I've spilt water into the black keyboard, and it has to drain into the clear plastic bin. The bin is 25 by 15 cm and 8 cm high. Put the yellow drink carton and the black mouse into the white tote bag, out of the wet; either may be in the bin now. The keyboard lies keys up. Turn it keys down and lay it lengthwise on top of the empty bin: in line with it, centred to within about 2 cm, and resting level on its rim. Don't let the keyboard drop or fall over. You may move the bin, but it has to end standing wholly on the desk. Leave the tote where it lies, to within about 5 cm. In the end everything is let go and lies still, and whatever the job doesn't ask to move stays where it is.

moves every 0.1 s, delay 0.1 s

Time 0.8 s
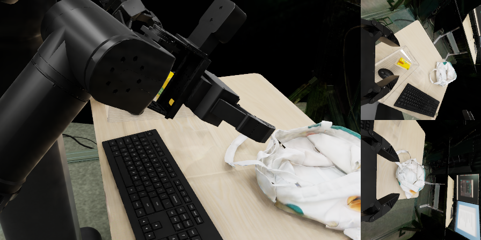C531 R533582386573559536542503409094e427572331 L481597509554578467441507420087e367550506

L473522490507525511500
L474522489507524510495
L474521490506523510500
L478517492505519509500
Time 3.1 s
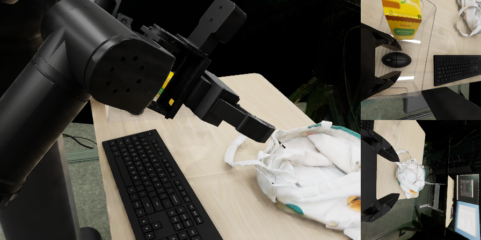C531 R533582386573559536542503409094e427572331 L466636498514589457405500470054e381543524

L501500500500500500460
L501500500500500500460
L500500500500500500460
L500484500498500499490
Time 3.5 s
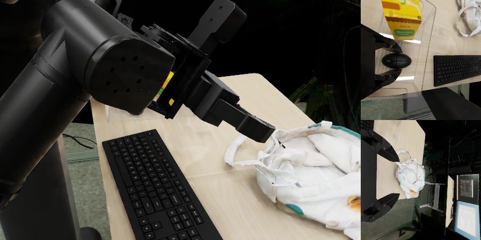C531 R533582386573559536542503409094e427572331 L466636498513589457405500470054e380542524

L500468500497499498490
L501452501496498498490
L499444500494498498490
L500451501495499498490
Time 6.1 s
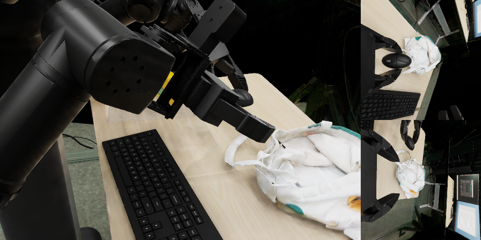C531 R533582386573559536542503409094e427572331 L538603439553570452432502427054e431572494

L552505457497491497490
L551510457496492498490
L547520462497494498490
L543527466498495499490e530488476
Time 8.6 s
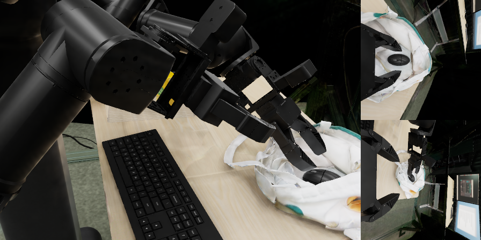C531 R533582386573559536542503409094e427572331 L570620415562566458444500417064e464558483

L467448524503500506500
L467451529508500513500
L468461539509500513500e509481521
L466477548509499512500
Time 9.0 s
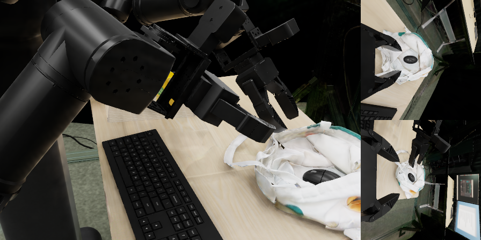C531 R533582386573559536542503409094e427572331 L555603427551578464444499417064e461556495

L460493554510498513500
L459495551509498513500
L458499551507494514500e495480532
L461499555507491515500
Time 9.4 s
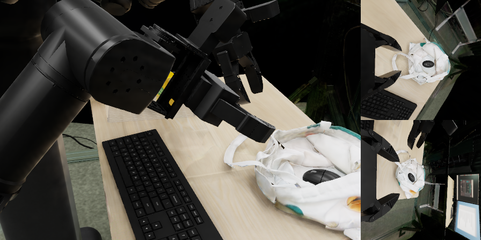C531 R533582386573559536542503409094e427572331 L537601447535591477447499415064e460550505

L457500558506485517505
L454501560505481518505e480468547
L453502560504476518508e474464550
L459502557505476516506
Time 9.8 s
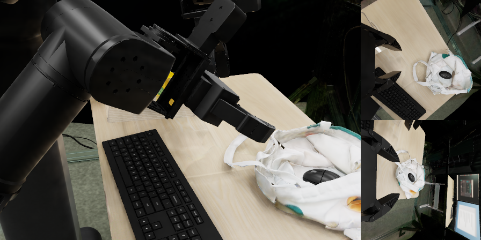C531 R533582386573559536542503409094e427572331 L520601470517598488471494404068e453541520

L463502544503477515508
L466501539501475513506
L467501538501475513508e471476525
L466502537501475513506e472474522
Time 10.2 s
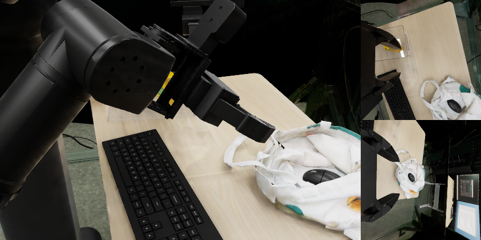C531 R533582386573559536542503409094e427572331 L505601486499600493508493401077e442532532

L469500537501476512507
L469500535501477512505
L475501528501481510506
L479502521500485507500e485486508
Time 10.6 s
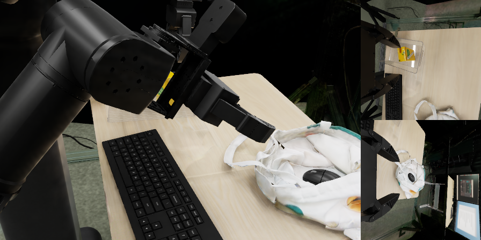C531 R533582386573559536542503409094e427572331 L494601501486599492540499408083e432525538

L489501510500493504500e493489505
L498499504
hold
hold
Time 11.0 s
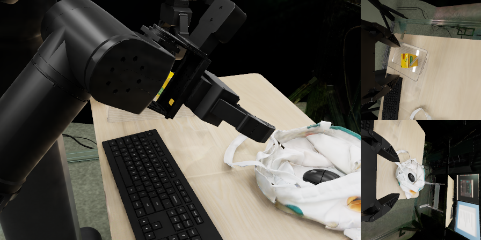C531 R533582386573559536542503409094e427572331 L491601503483598492545500411086e430522539

hold
L499514499
L498528499500499500500
L494538498
L495541498500498501500
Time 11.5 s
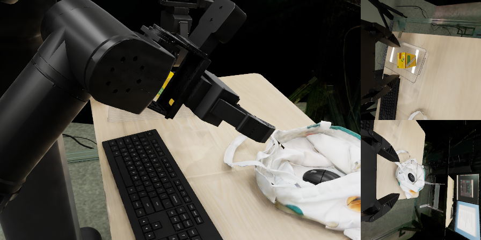C531 R533582386573559536542503409094e427572331 L491608503484598492546500411086e430524539

L494535498
L493528497
L496516498499500500460
L497506499499500500460
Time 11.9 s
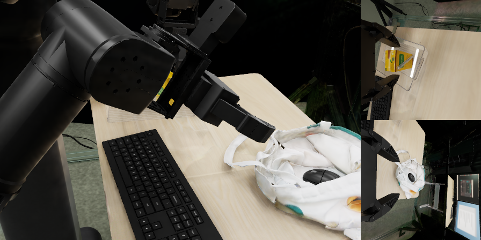C531 R533582386573559536542503409094e427572331 L490621502483598491547500412081e431528537

L499501500500500500460
L499501500500500500460
L499501500500500500460
L499501500500500500460
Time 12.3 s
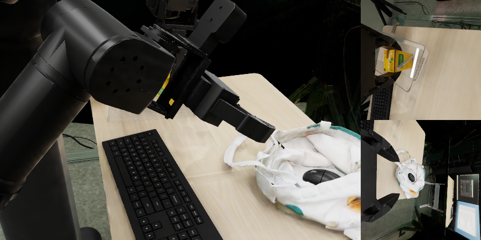C531 R533582386573559536542503409094e427572331 L490621503483598491547500412061e431529537

L499501499500500500460
L499487500501501499490
L499472500501502498490
L503454500501503495490
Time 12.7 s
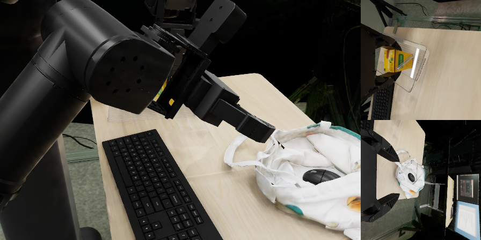C531 R533582386573559536542503409094e427572331 L488618502483598492546501411061e430527538

L506445500502503494490
L506451500502503495490e491477507
L505461499502502495490e494480505
L503479501502501497490
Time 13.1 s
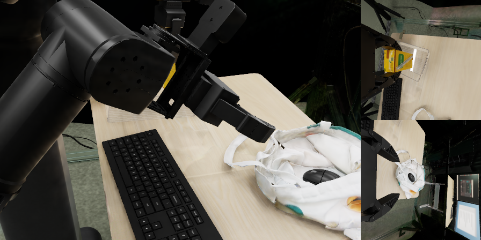C531 R533582386573559536542503409094e427572331 L489599502489599495543500410061e425520541

L502492500
L501498500
L502497500
L502497500
L502498500
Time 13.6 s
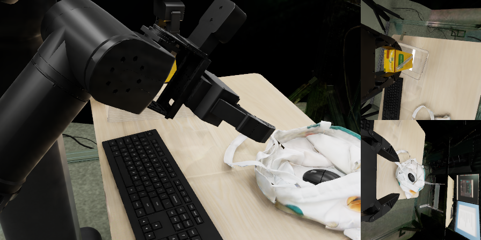C531 R533582386573559536542503409094e427572331 L489597503490599496542501409061e425518541

hold
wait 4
L511499490500506496490
L521499479500511492490
L534499465500517487490
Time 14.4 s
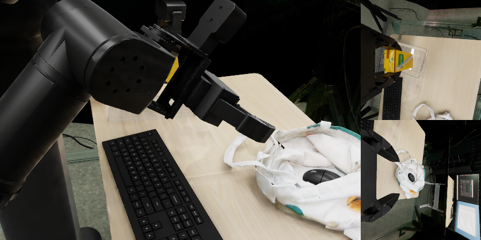C531 R533582386573559536542503409094e427572331 L494597499496600497535499406060e429519540

L541499460501521484490
L545498454501523483490
L545499454501523483490
L546500452501521482490
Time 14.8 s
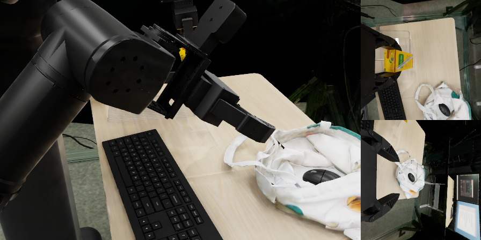C531 R533582386573559536542503409094e427572331 L512597481519598497503496400060e440523535

L547501453502519482490
L546504451502517481490
L546506451501514480490
L545509451501511480490
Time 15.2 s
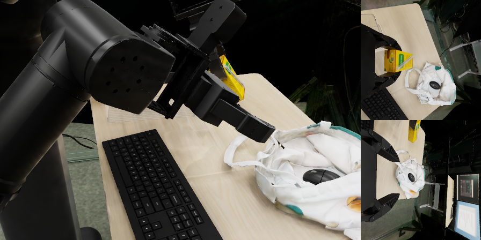C531 R533582386573559536542503409094e427572331 L532597462546589492478503402060e452530527

L544510450501509480490
L542513450500506480490e514535468
L542514451500504479490e511538464
L541518452499503481490
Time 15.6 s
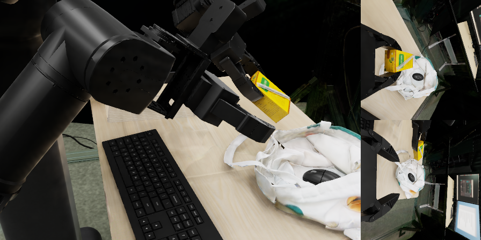C531 R533582386573559536542503409094e427572331 L553600443571570489471514405060e459540515

L540520455500504482490
L533531467500502487490
L526541477500501493490e504525461
L517540488
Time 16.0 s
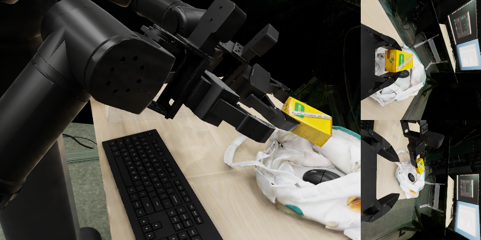C531 R533582386573559536542503409094e427572331 L568610428583554485471520406060e464550500

L511532494
L510522497
L507518496
L503510497500500500514
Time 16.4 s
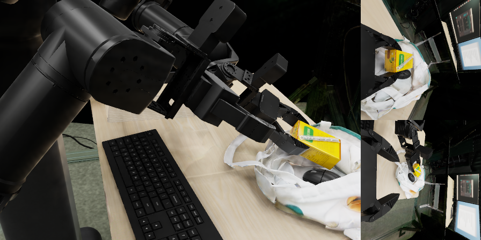C531 R533582386573559536542503409094e427572331 L572620426583554486471519406060e464555492

L500504499500500500513
L499501500500500500511
L499502500500500500505
L499502500
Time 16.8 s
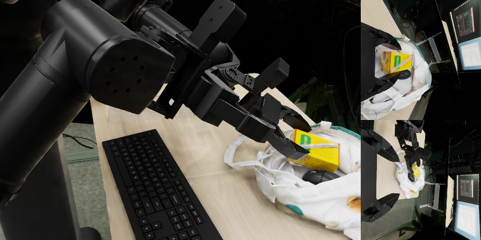C531 R533582386573559536542503409094e427572331 L572621426583554486471519406072e465555490

L499502500
hold
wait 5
L493492501500500500512
L486483502500500500512
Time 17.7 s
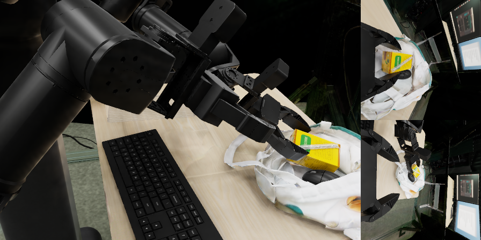C531 R533582386573559536542503409094e427572331 L571621426583554486471520406074e464555492

L481470503500500500517
Re504495486 L480460503500501499512
Re505494483 L477451507499501499510
R501502496 L473449511499501500505
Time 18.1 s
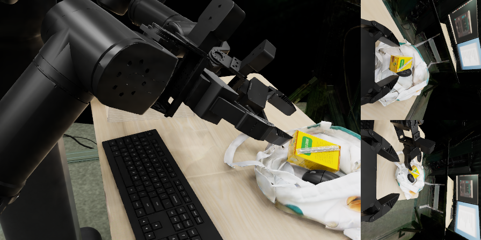C531 R533582387573559536543503410094e427571329 L562608428582555486471519406091e460552503

L469459527499504501500e476489541
L467471540500505502500e465487546
Re506491479 L465486553500504504500
Re507489475 L465491550499506505500
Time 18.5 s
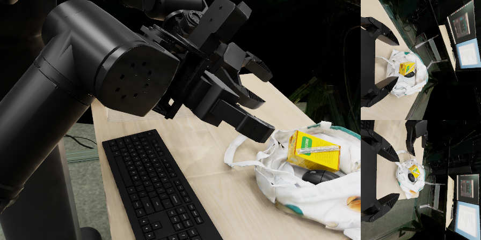C531 R533582387573558537543504410094e428570327 L548596443579558481465518408094e448545520

R501502497 L465494555500506505500
L466492555500506504500
R495511508498497503500e513494484 L467492556501505504500e448469530
R490522514495493507500e522494482 L468492556501505504500e448468524
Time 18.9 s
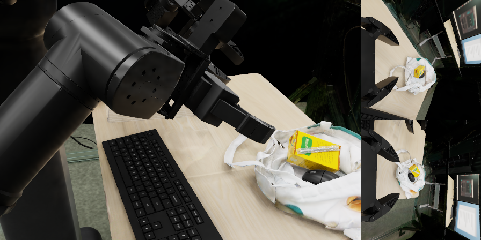C531 R533583387572559536543503410094e430569323 L535595463573563475456515411094e432534534

R484536520492490511500 L466495555500505504500
R482542525490488512500 L466495556500505504500
R481543526491490514500e536509514 L465496555501505505500
R483540524491493515500e535512525 L466496557501505505500
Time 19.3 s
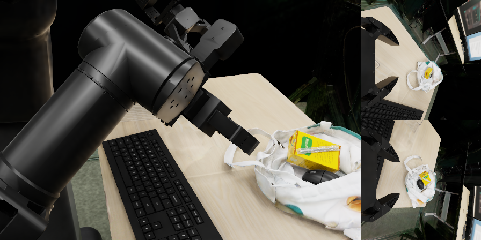C531 R525600397553576537557500418094e442571325 L520593488565569468447511416094e410517542

R485537521490498515500 L466497557501505505500
R486535521490501516500 L465498558501504505500
R485538518489505519500e536502520 L465498557500504505500
R484539516488507521500e541494507 L465499558500505505500
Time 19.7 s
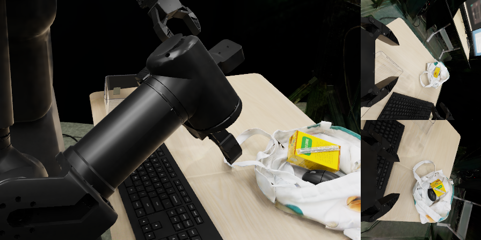C531 R518614407535590526556503417094e457574335 L506591510558573462439507421094e397504541

R485536511488509520500 L465499558501505505500
R487533507488510517500 L465499559501504505500e492479496
R488531503487510516500 L467498556501504505500e497484497
R488530502486510517500e550477506 L467499555501504506500
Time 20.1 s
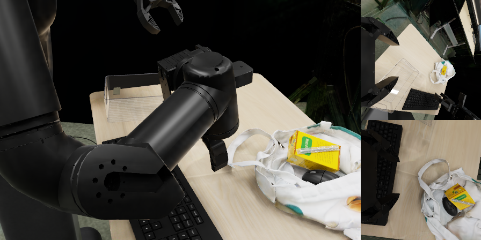C531 R512627416512599512544506411094e474569337 L491590532549576458432502426094e392497540

R493525497487508514500e538481511 L474498544501503504500
R495521494489507511500 L480499536501502502500
R497513492493506507500 L490500518
R500506489496504503500 L497501506
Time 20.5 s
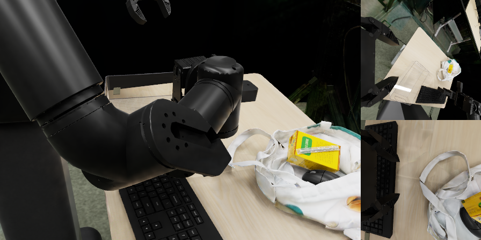C531 R509634419498600502538502407094e485564342 L483590547544579457430501429094e392495540

R501503487497503502500 L500501498
R501503487497503502500 L500501498
R501503487496503502500 L500501498
R501503487496503502500
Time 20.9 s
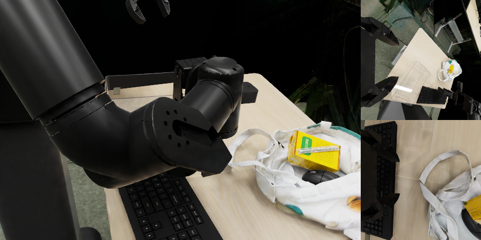C531 R509634418498600501537501407094e485564342 L483590547544579457430501429094e392496540

R501501491
R500501494
R500500497
hold
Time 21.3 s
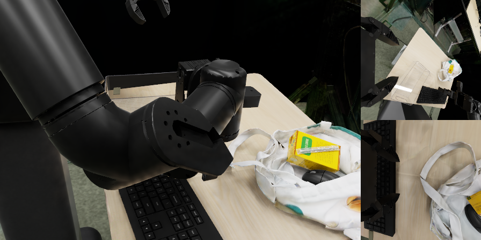C531 R509634416497600499535500406094e486564341 L483590546544579457430500429094e392496540

hold
hold
R500512499
R500524500
R498524500
